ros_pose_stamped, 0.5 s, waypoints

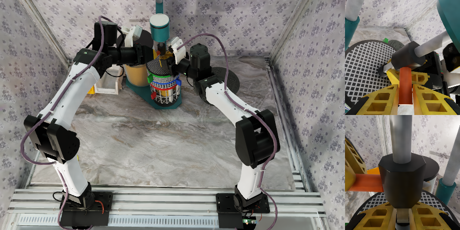R 494 4 289, 61 78 -15, 79 -62 -1, 12. L 464 41 327, 42 -80 -43, -45 -59 67, 13. Camera -84 -49 877, 48 2 -88, 1 -100 -2
right_pose: {position: {x: 0.4939, y: 0.0044, z: 0.2893}, orientation: {x: -0.685, y: -0.328, z: -0.583, w: 0.289}}
right_gripper: {position: 0.0120}
left_pose: {position: {x: 0.4636, y: 0.0405, z: 0.3271}, orientation: {x: 0.838, y: -0.106, z: 0.307, w: 0.438}}
left_gripper: {position: 0.0134}

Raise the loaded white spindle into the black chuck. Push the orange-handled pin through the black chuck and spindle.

right_pose: {position: {x: 0.4927, y: 0.0057, z: 0.2765}, orientation: {x: -0.688, y: -0.327, z: -0.578, w: 0.292}}
right_gripper: {position: 0.0436}
left_pose: {position: {x: 0.4586, y: 0.0441, z: 0.3240}, orientation: {x: 0.840, y: -0.113, z: 0.298, w: 0.440}}
left_gripper: {position: 0.0315}
